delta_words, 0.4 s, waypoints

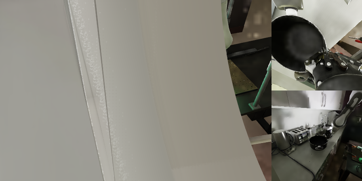R 0 1045 986, -1 100 -4, 57 4 82, 5. Camera 1162, 0 70 71, 100 0 0

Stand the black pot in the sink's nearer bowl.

R left 4 up 6 near 1 tipleft 1 close 5
